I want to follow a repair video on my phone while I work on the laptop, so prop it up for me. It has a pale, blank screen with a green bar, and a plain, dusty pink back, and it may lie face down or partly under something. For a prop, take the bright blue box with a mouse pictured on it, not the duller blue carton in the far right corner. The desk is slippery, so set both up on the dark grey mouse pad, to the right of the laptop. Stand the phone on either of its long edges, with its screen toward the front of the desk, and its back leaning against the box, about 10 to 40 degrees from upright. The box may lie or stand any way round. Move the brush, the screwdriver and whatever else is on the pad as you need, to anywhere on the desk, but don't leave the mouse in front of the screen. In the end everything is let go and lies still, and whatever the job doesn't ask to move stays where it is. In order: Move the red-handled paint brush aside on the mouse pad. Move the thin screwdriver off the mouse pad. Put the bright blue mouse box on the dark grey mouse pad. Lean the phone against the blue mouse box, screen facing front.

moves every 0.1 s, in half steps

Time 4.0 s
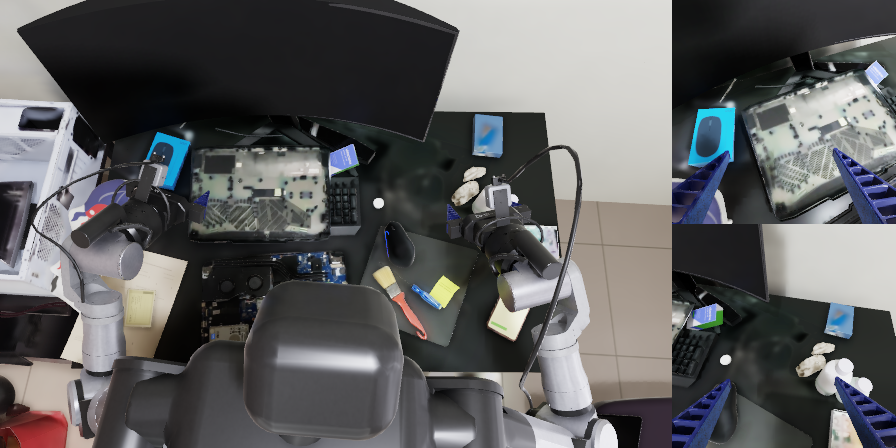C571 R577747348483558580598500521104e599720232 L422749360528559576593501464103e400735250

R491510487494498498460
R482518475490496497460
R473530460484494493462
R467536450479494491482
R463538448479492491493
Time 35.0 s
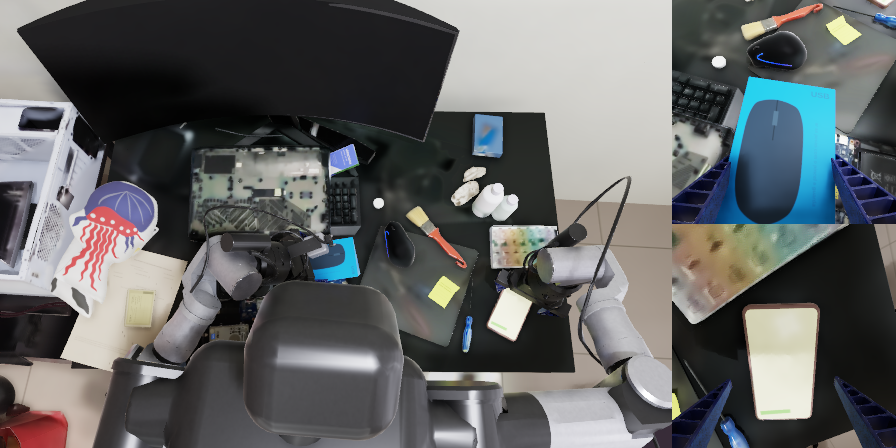C571 R614795301500600500586500450103e612694248 L497776322564573523531503405088e417741257

L564508470502522498490
L564510472502522498490
L570508473500522496490
L568508474500520498490
L569508478502520498490e521492541
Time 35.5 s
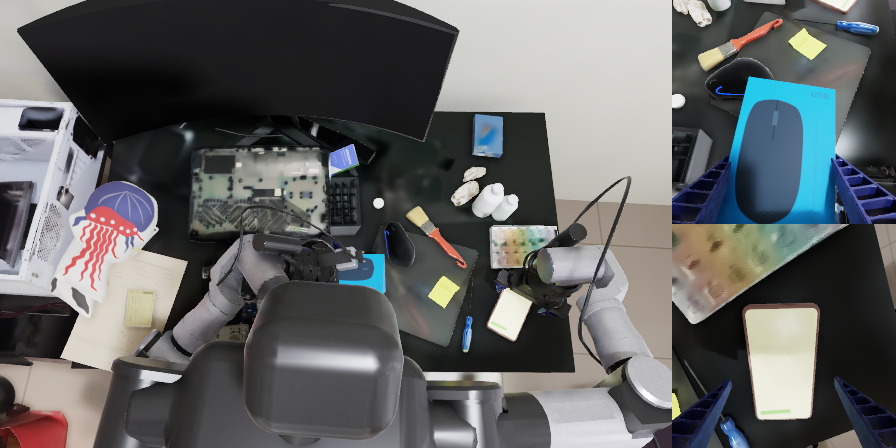C571 R614795301500600500586500450103e612694248 L513779315568572511513504401088e423742263

L571510477502522498490e519488549
L569514480502524498490
L571514481500522498490
L571518483500522498490
L569520485502522498490e535480552
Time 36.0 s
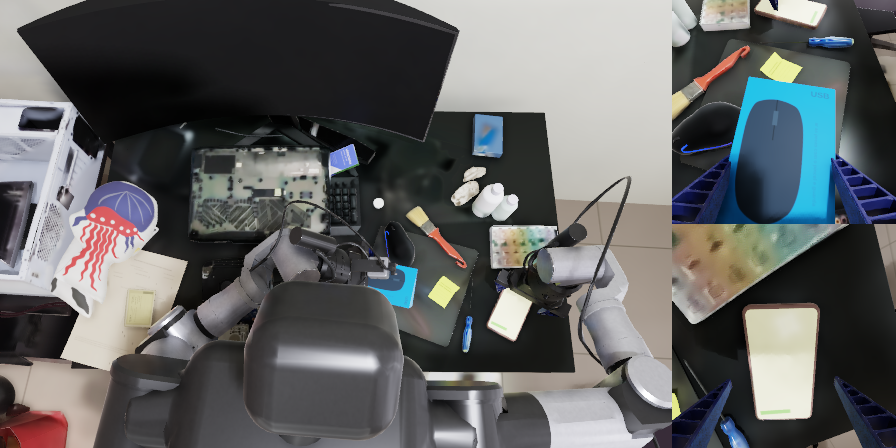C571 R614795301500600500586500450103e612694248 L533782310571570498491506401088e431739273

L552536491500512500490e523482543
L534550494
L518550493
L512538493
L504534498e493490520
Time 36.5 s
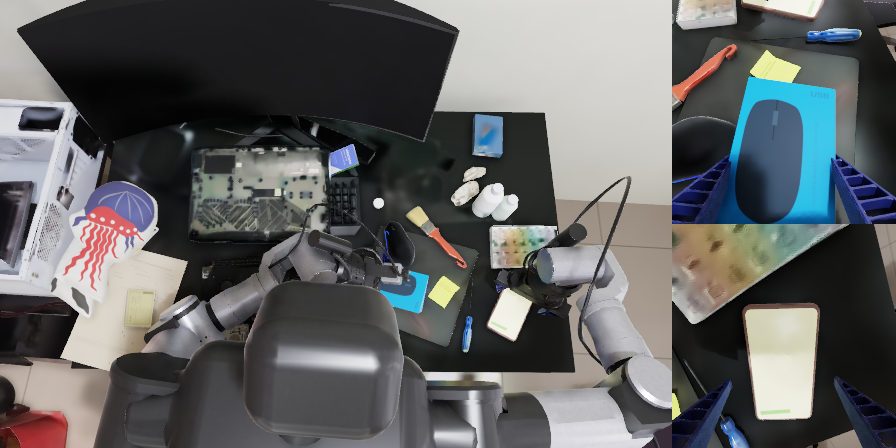C571 R614795301500600500586500450103e612694248 L539792310571570496488506401088e435737278

L504530494e490486525
L498520500502502502516
L500508496500502500516
L502500498500502500514
hold
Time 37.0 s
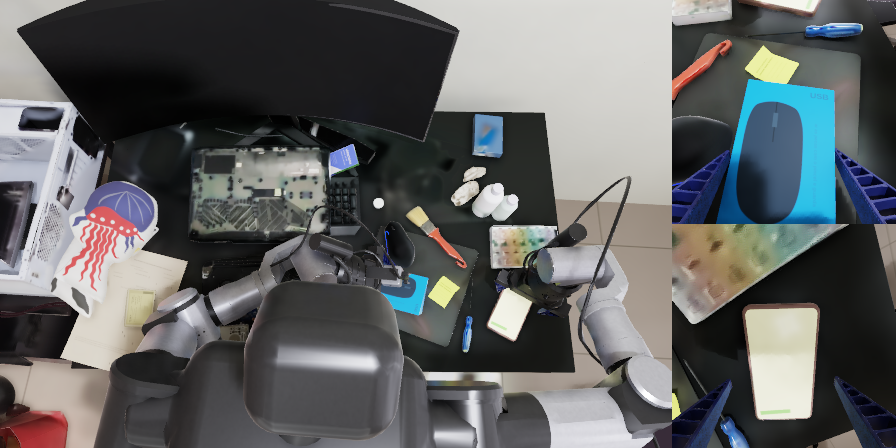C571 R614795301500600500586500450103e612694248 L540795309571570495487506401103e434736280

hold
L500504498
hold
L494472498
L488444499
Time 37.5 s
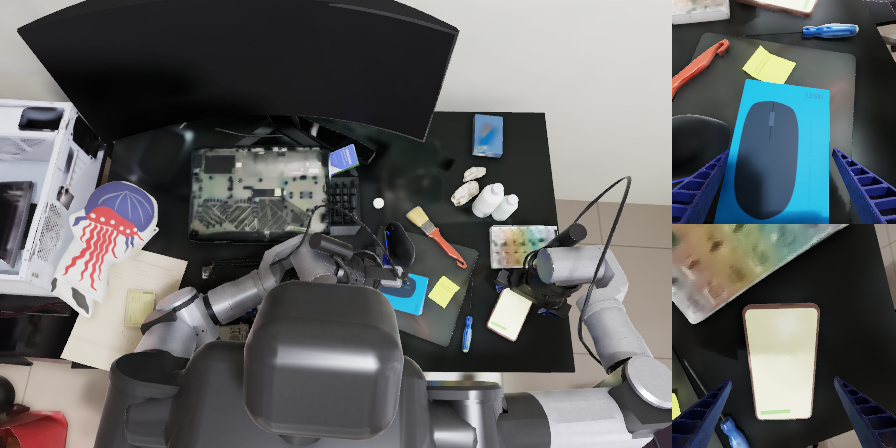C571 R614795301500600500586500450103e612694248 L538792309570571494487505401103e433735281

L481428509
L475428512
L473430514e464478526
L471432514e466476526
L483460509
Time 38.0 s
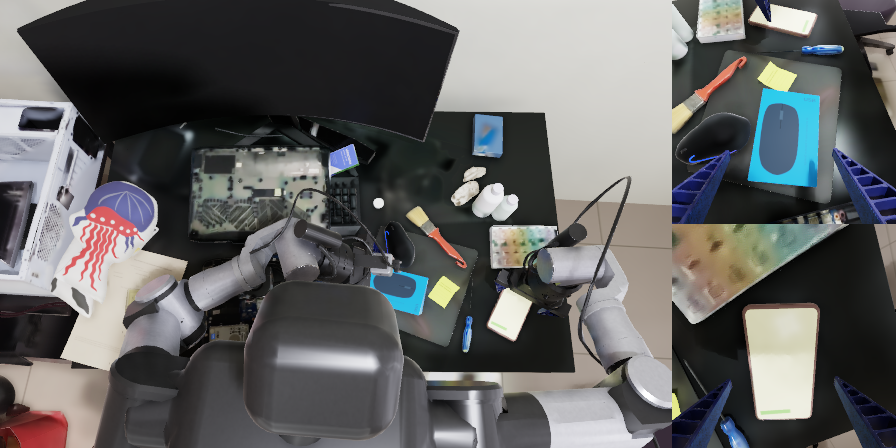C571 R614795301500600500586500450103e612694248 L532776311571571495487506401103e426731286

L496484504
hold
hold
R500504498500500500492
R500508496500498500492
R500512496500498500495
